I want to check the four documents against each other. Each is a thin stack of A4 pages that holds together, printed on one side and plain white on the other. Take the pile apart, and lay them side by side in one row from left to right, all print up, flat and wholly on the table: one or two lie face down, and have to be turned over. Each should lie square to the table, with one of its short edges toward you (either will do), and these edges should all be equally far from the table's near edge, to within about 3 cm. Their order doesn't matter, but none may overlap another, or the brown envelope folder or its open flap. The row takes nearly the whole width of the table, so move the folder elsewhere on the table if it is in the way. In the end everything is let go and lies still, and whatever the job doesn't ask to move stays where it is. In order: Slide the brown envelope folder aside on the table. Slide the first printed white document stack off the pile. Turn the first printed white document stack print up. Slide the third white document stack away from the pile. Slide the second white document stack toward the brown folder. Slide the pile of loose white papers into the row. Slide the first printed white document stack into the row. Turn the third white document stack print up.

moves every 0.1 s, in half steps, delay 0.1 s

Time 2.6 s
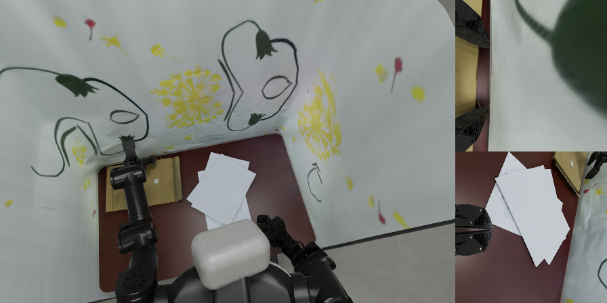C566 R524807310460567563584500554000e591738199 L381826390489580558598500518092e417743282

L498510501e484490505
L493512500
L498512504
L499512503
L500512500
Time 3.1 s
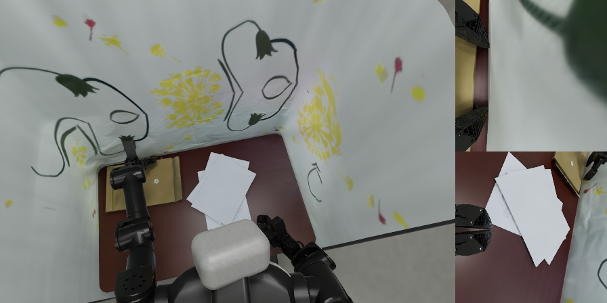C566 R524807310460567563584500554000e591738199 L380828391489580559598500518092e415741283

L499512498
L499510498
L499512498
L499514498e490488506
L500516496e488486507
